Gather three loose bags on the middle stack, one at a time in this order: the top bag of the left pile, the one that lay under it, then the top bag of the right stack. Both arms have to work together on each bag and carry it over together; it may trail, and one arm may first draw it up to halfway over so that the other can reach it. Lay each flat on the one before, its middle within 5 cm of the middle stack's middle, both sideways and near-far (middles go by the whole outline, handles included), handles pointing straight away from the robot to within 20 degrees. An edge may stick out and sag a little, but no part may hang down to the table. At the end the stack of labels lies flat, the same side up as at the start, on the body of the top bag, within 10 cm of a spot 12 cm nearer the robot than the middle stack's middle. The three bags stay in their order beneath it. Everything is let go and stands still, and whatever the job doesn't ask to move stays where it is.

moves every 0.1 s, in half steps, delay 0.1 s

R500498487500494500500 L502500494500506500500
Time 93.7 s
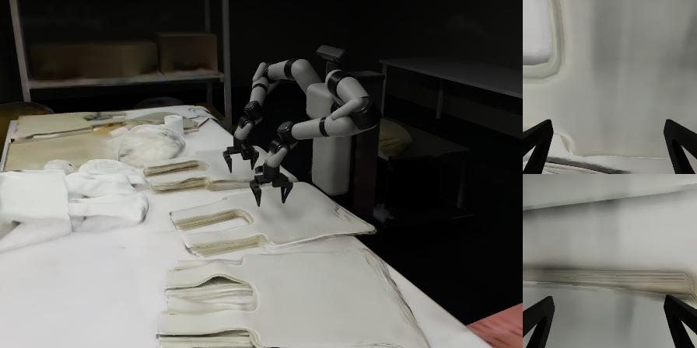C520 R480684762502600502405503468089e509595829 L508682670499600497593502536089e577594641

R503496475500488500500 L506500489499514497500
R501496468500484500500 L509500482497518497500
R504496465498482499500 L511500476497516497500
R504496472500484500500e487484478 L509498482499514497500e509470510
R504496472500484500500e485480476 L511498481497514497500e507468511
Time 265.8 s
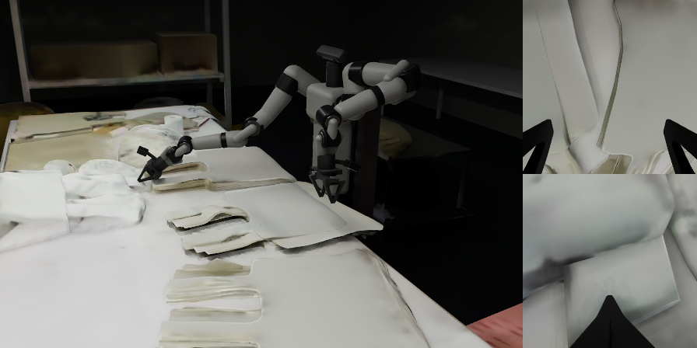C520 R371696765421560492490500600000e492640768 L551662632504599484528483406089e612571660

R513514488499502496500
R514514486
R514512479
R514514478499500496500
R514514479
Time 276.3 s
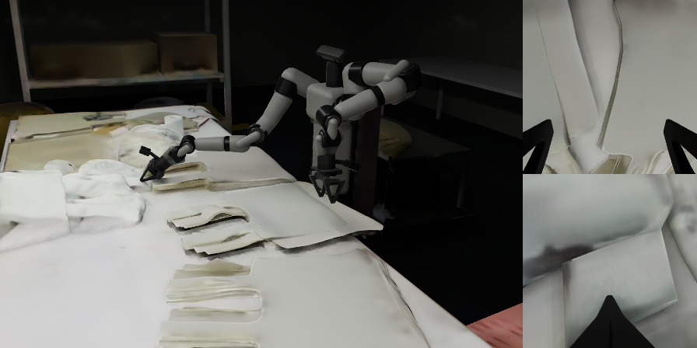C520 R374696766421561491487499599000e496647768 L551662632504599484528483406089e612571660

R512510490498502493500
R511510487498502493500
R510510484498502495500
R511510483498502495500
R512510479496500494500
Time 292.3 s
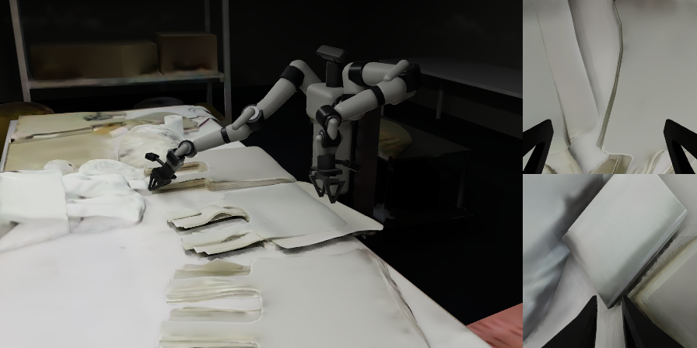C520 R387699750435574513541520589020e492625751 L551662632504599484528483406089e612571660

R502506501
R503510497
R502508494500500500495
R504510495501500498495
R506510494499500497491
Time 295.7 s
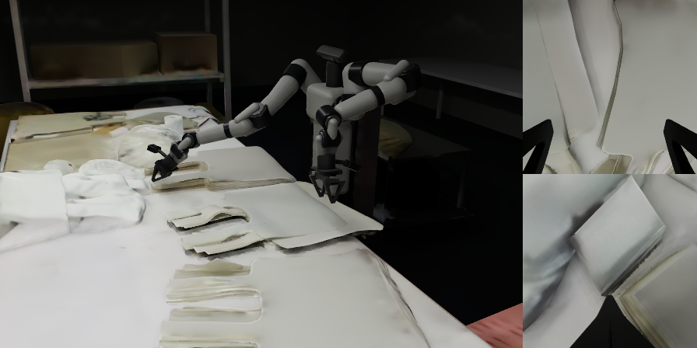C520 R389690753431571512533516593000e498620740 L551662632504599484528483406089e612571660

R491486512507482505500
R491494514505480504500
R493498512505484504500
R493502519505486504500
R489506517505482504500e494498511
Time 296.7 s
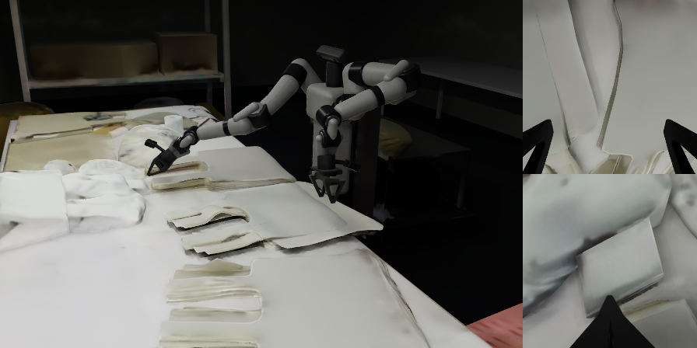C520 R383687759424565495503510599000e497620742 L551662632504599484528483406089e612571660

R485504529508482507500
R489502526507486505500
R487502529507488505500
R483500524507486505500
R489502519506490502500
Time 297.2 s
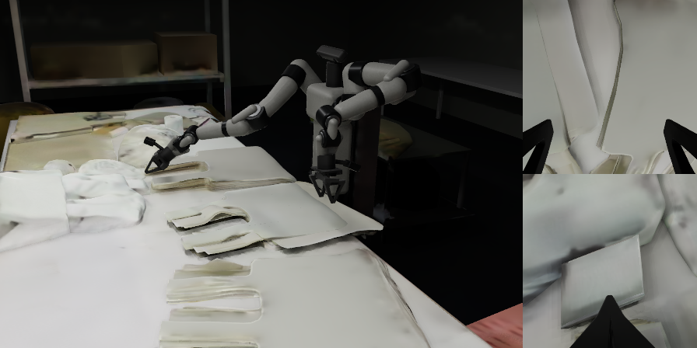C520 R380686765422562489491506599000e496622745 L551662632504599484528483406089e612571660

R491508518504492501500
R487508512502490501500
R484508520504488501500e483502536
R483506528504490501500
R482504525504490501500
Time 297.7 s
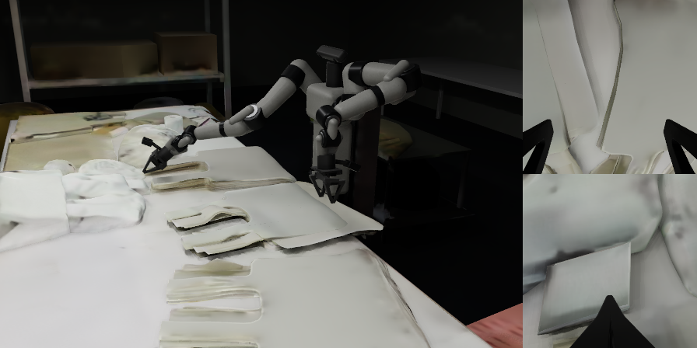C520 R377688769423562484483504599000e493624751 L551662632504599484528483406089e612571660

R481496523503490503500
R486496514501494503500
R489500513501494503500
R488502509501492503500
R489502513501492503500
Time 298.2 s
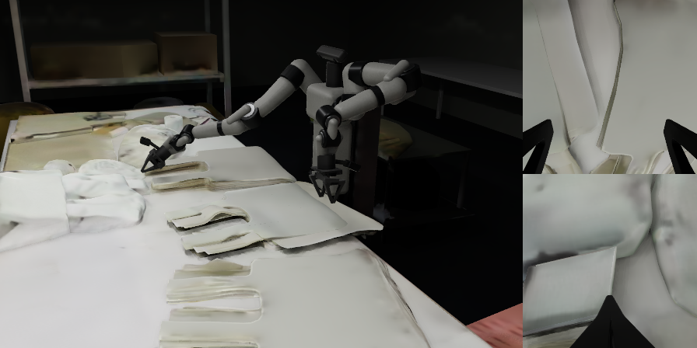C520 R374689773424562481478502597000e490624759 L551662632504599484528483406089e612571660

R493500512
R492502510502496501500
R492504504502494501500
R492506510
R493502514
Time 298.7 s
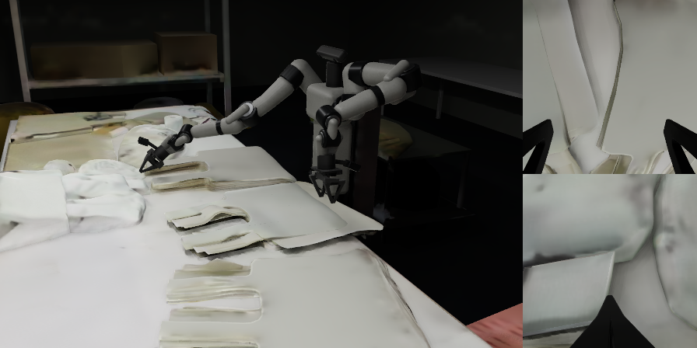C520 R372689775425562478473502596000e488624764 L551662632504599484528483406089e612571660

R496504511501498503500
R497508508
R496510505
R499510504
R499510508
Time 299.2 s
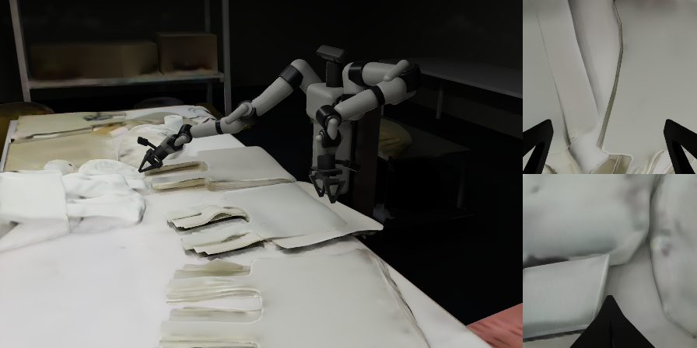C520 R371690776425562477472502596000e487624768 L551662632504599484528483406089e612571660

R498510506
R499514504
R500514506
R501512509
R502514507
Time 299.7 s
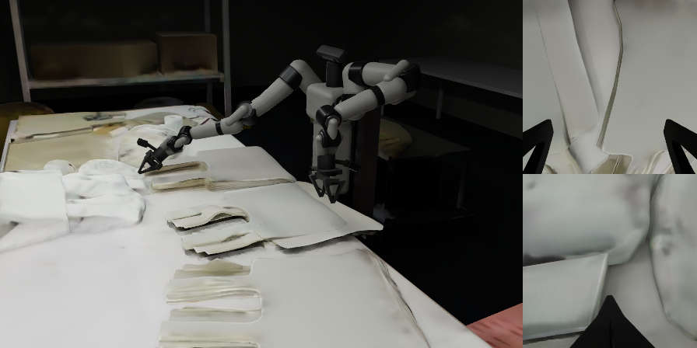C520 R370691776424561477472502596000e487625771 L551662632504599484528483406089e612571660

R501514504
R503516503
R504514508
R504510506
R502508505
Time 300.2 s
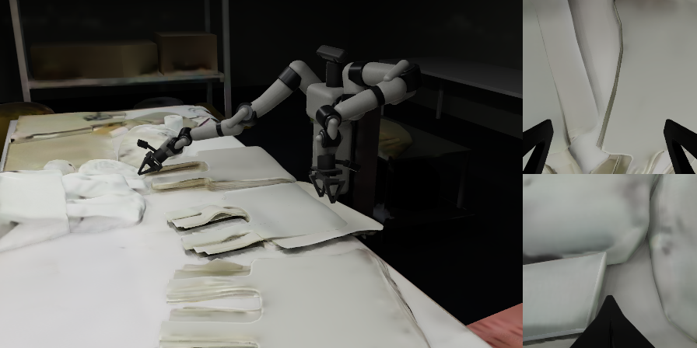C520 R370693777424561477472502596000e487627773 L551662632504599484528483406089e612571660

R502504501
R501504498
hold
hold
R501502503
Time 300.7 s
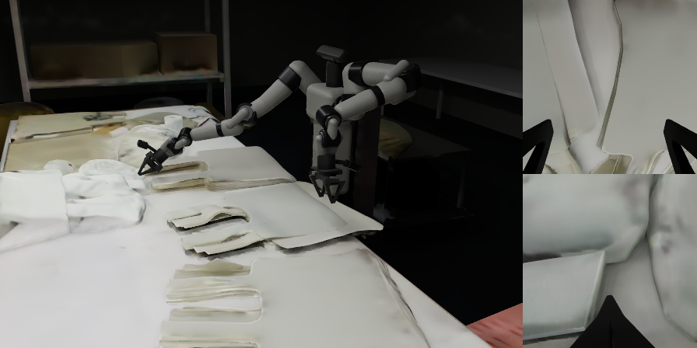C520 R370693777424561477472501596000e487627773 L551662632504599484528483406089e612571660

hold
hold
hold
hold
R500506500
R501514498
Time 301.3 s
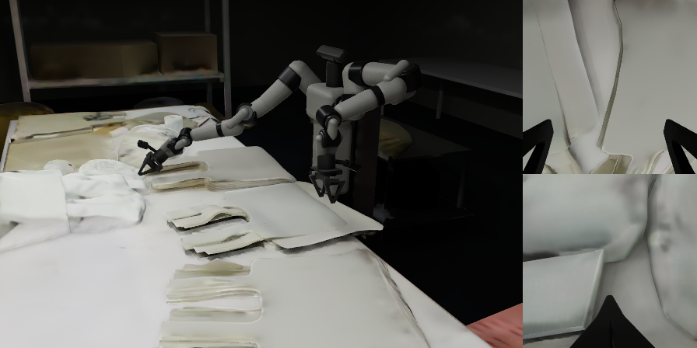C520 R370693777424561477472501596000e487627773 L551662632504599484528483406089e612571660

R503522503502500501500
R504524512
R502520513
R500518511499502502500
R501512509
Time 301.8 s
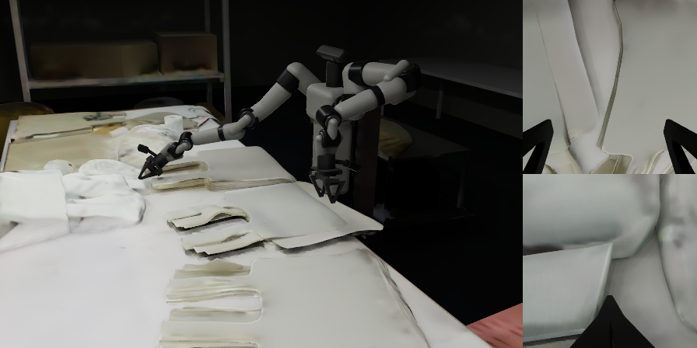C520 R370697775424560477471500596000e488632776 L551662632504599484528483406089e612571660

R502508505
R499498496
R500496489
R500496489
R499494478
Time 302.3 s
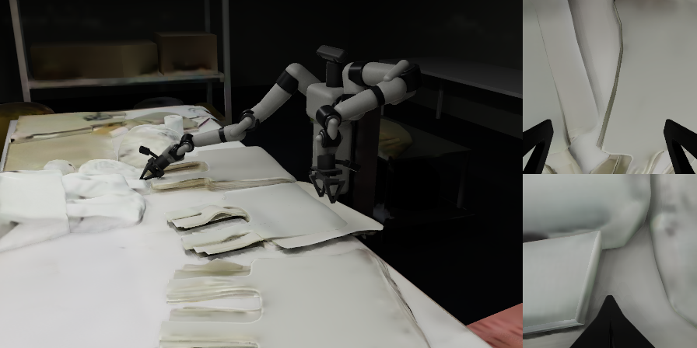C520 R371700778423561479474499596000e488634777 L551662632504599484528483406089e612571660

R498492471
R499492472e511518476
R501494473e514528473
R504504472
R507514479
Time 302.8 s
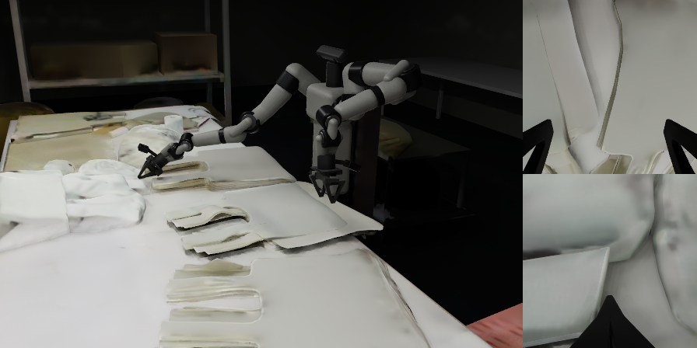C520 R370697774422559479473498596000e489635772 L551662632504599484528483406089e612571660

R504506489e505510493
R502498490e509514488
R504502489
R506506479
R504504482
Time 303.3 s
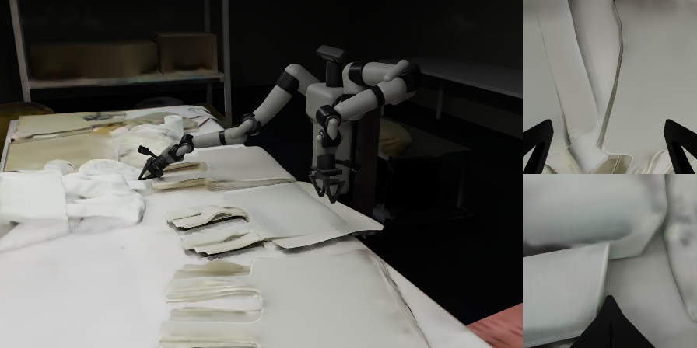C520 R371698772422559479473499596000e490637771 L551662632504599484528483406089e612571660

R504500489
R505502487
R504504482
R505504485
R505504485
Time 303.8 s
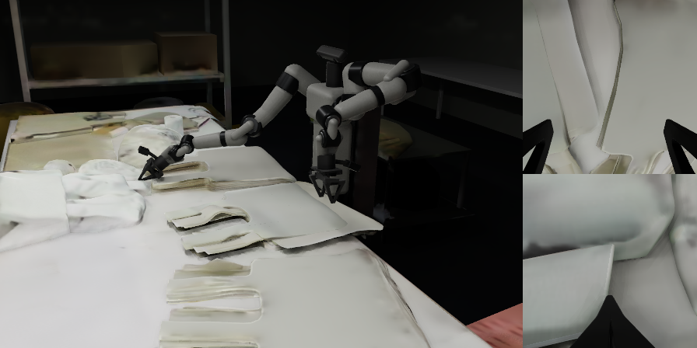C520 R371698770422559479473499596000e491638769 L551662632504599484528483406089e612571660

R505506481
R504506482
R504504489
R502502488
R504504489
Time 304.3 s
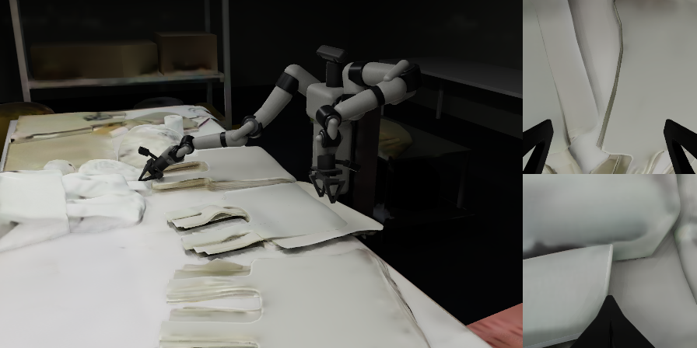C520 R371698769422559479473499596000e491638768 L551662632504599484528483406089e612571660

R503504491
R503504491
R503504492
R502502494
R501502496
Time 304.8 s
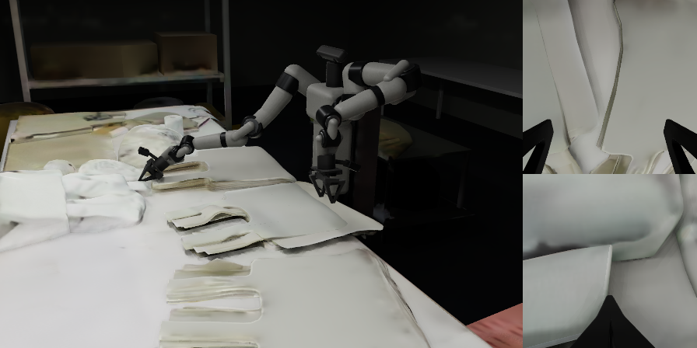C520 R372698768422559479473499596000e491638767 L551662632504599484528483406089e612571660

hold
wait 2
R501500496
R501500492
R503502486501500498500
R501500485
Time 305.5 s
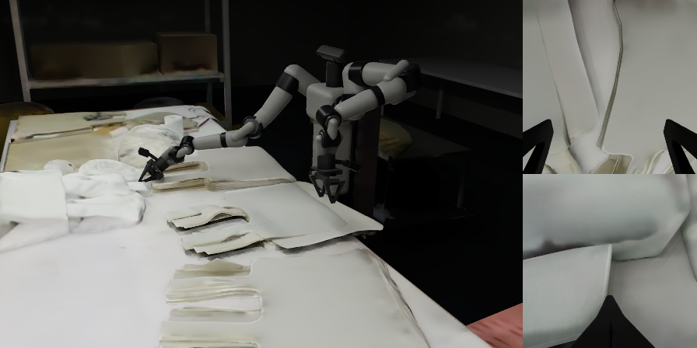C520 R372698767423560478472500596000e492638767 L551662632504599484528483406089e612571660

R501498485
R501498485501498498500
R502496484
R501498485
R502498484
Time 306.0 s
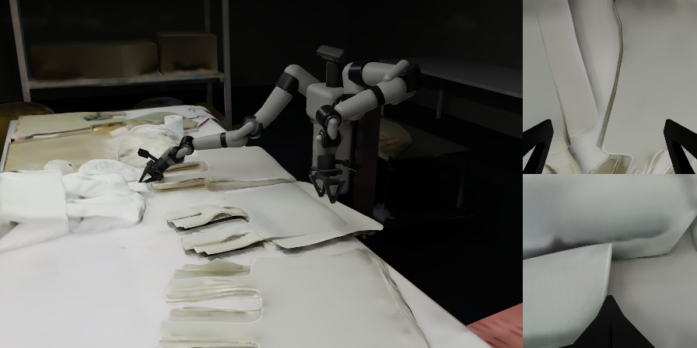C520 R373699765424561478472500596000e492638766 L551662632504599484528483406089e612571660

R502498484500498500500
R502498490
R501498492
R502498490
R502498490
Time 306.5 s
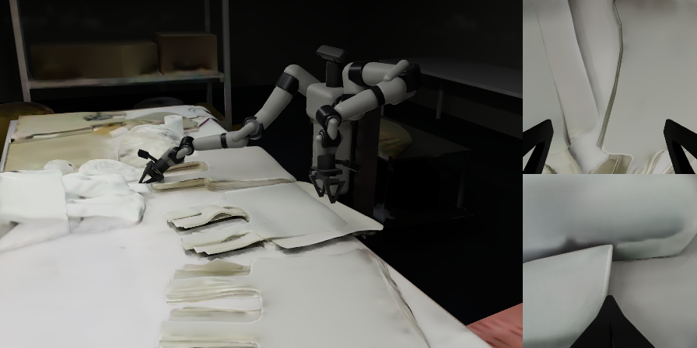C520 R373699762424561477471500596000e492639764 L551662632504599484528483406089e612571660

R502498488502498501500
R502498488
R502498488500496500500
R502498490
R502498490
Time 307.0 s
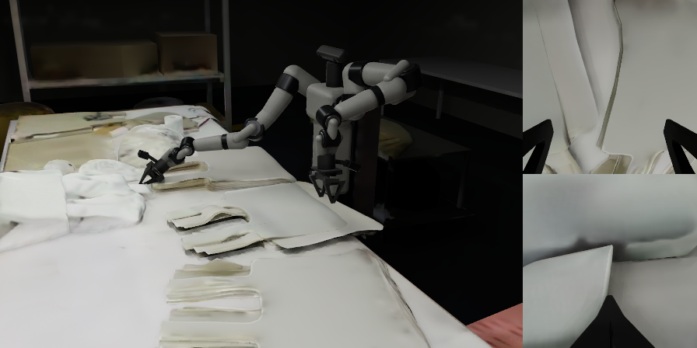C520 R374699760425562476470500595000e493640763 L551662632504599484528483406089e612571660

R502498490
R502498490
R502498488502498501500
R502498490
R501498492
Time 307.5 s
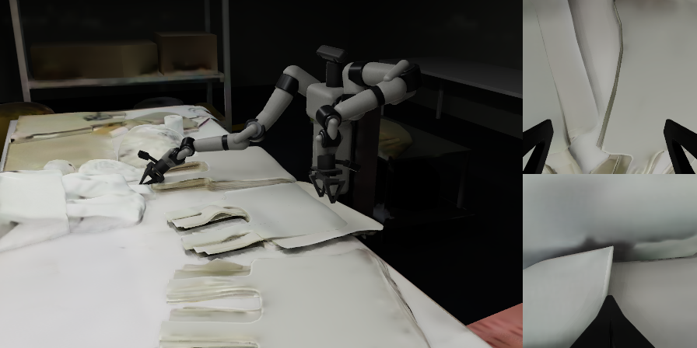C520 R374699759425562476469499595000e494640761 L551662632504599484528483406089e612571660

R499498496
R499498496
R499496497
R499496497
hold
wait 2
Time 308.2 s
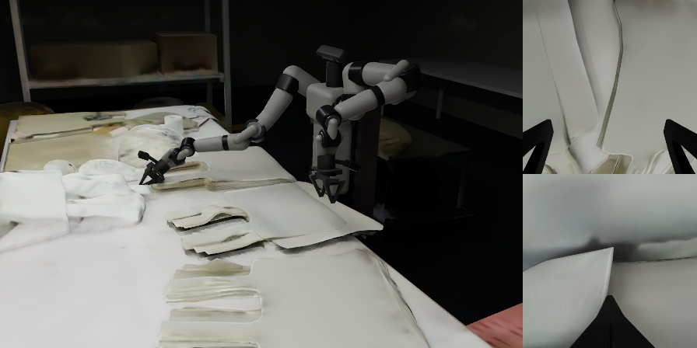C520 R375699758425562476469499595000e494640761 L551662632504599484528483406089e612571660

R496498499499498502500
R492496499499498504500
R489498502498498506500
R487496506497498508500
R488494509498498506500
R488494509
R492496504501498504500
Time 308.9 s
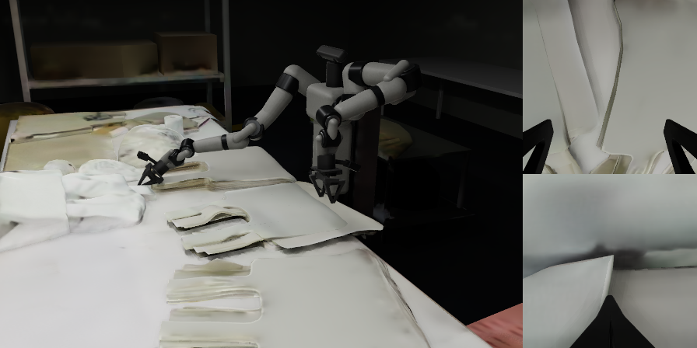C520 R373699756425559472465500594000e492639764 L551662632504599484528483406089e612571660

R494496504
R496496499501496503500
R499496496
R500496494499494502500
R501496492
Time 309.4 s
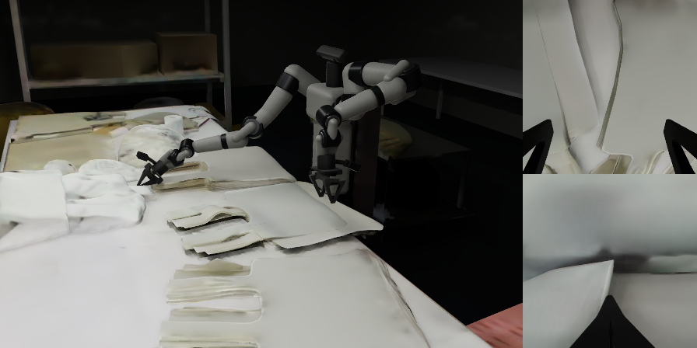C520 R373699755425559470463500593000e492638765 L551662632504599484528483406089e612571660

R503500492500494500500
R503502491
R503500491500494500500
R504500489
R504502489500494500500
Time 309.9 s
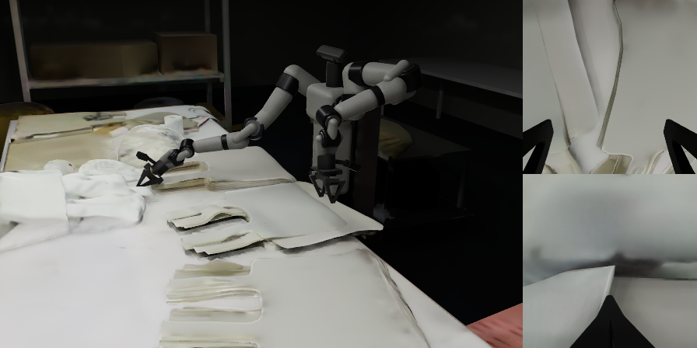C520 R373698753426558467459500591000e492639764 L551662632504599484528483406089e612571660

R505502487501494498500
R504502489501492498500
R505502491501494498500
R505502491501494498500
R506504494503494499500
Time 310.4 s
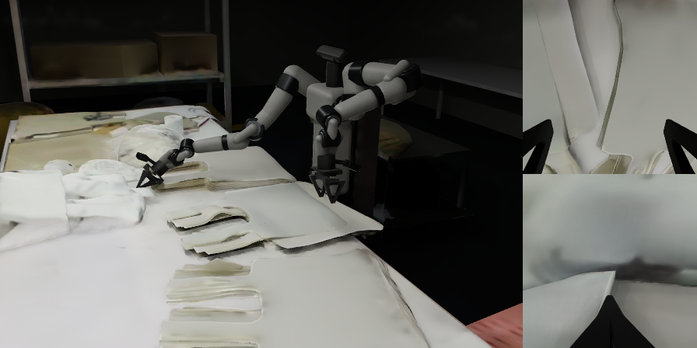C520 R374698749428559463454500589000e493640763 L551662632504599484528483406089e612571660

R505504498
R506506496501496498500
R506506496
R506504496501496498500
R506504496501496498500
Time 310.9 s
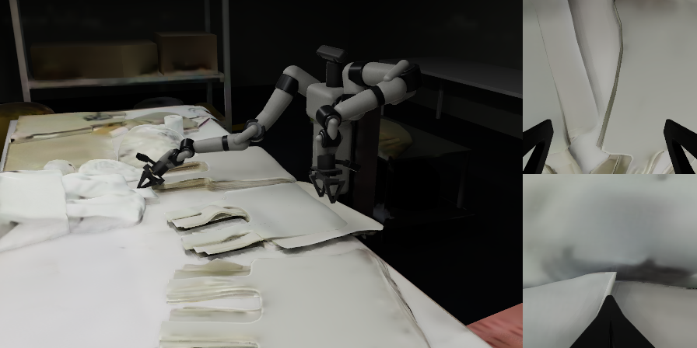C520 R375698747430559460450499587000e494641762 L551662632504599484528483406089e612571660

R506504496501494498500
R506504496
R506506496501496496500
R508506496501496496500
R505504498e502508507
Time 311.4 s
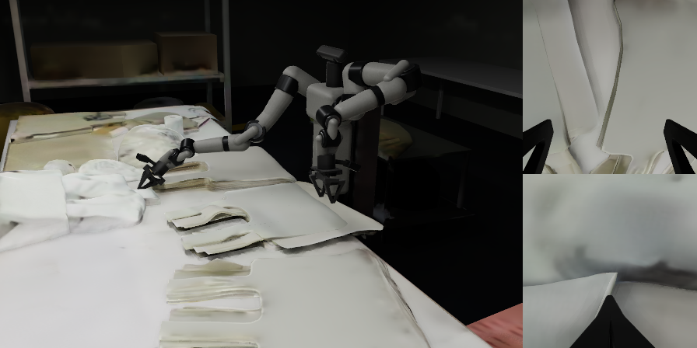C520 R376698745432560458446499584000e494642762 L551662632504599484528483406089e612571660

R504504501501496498500
R503504503501496498500
R504504506
R502504505
R500506511
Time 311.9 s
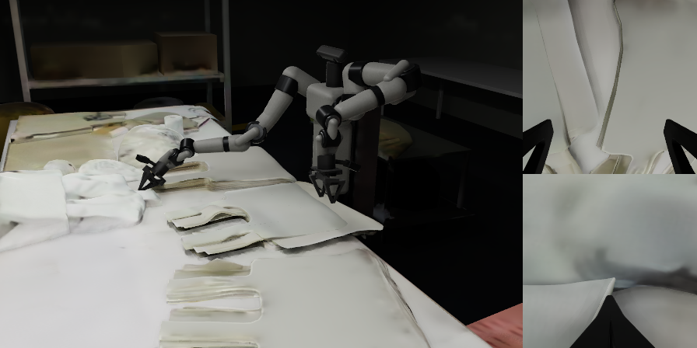C520 R377698742435561455443500582000e495642762 L551662632504599484528483406089e612571660

R498502512
R498500512
R498500512
R498500510
R498500506
R499500504
R499498504
R499500504
hold
R501492504
R504484508
R505476504
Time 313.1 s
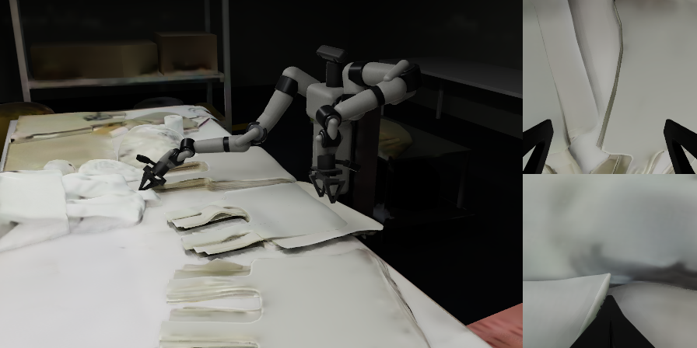C520 R377698744435562456444500583000e495643762 L551662632504599484528483406089e612571660

R510480497
R510480489
R509478493
R511486483
R513498469500500500500
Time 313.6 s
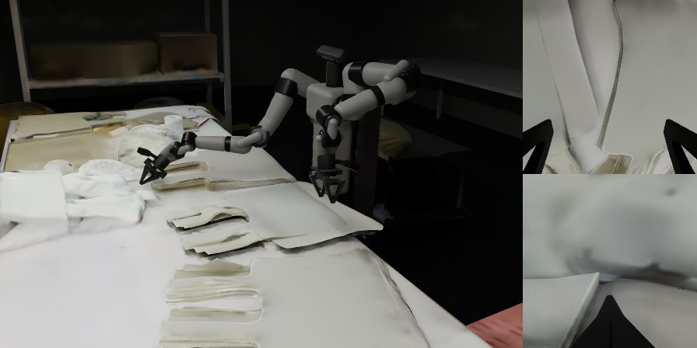C520 R378691747434562457444499583000e498647760 L551662632504599484528483406089e612571660

R515506463498502499500
R515508469
R510504478500504500500
R510502478
R508500477500504500500
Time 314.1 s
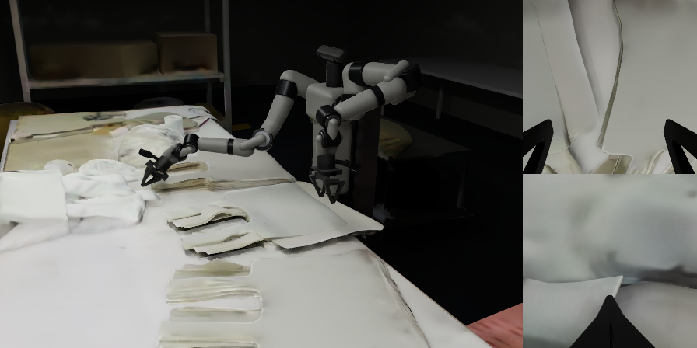C520 R381692741434561457445499584000e501649756 L551662632504599484528483406089e612571660

R507500481
R508500484
R508500484500504500500
R507502486
R506502483e504506499
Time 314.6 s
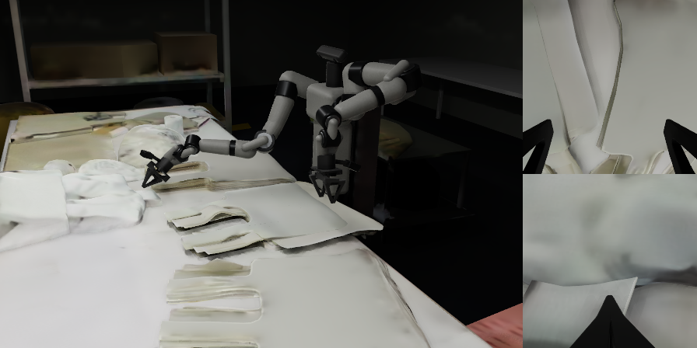C520 R383692737433561459447499585000e503650753 L551662632504599484528483406089e612571660

R505500487e504506501
R503500491
R502502501500504500500
R504504495
R505502493
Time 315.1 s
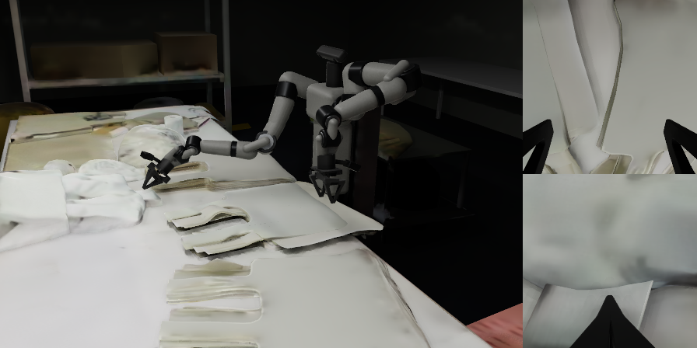C520 R384692734433561459447499585000e504650752 L551662632504599484528483406089e612571660

R504500489500504500500
R505498487
R505498485
R505498487
R506502489501504498500e503506503
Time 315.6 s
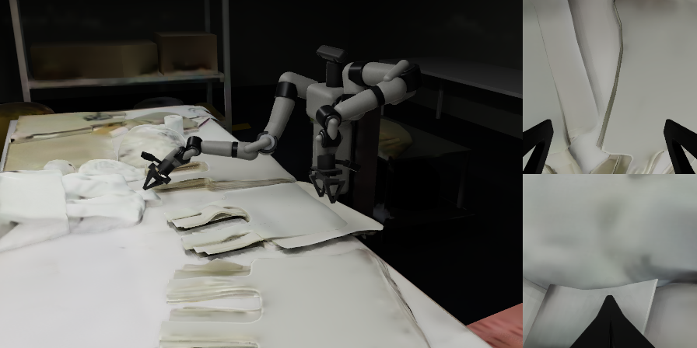C520 R384692733432561460449499586000e505651751 L551662632504599484528483406089e612571660

R503500491e502506507
R500498494
R498502510
R500502506
hold
